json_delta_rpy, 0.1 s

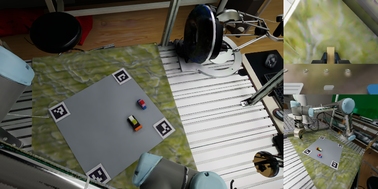R 665 -287 13, 0 0 -100, -76 -65 0, 15. Camera 494 -272 812, 16 44 -88, 97 -22 7

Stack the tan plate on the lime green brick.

{"arm": {"position": {"x": 0.0, "y": -0.1, "z": 6.9}, "grip": 0.00}}
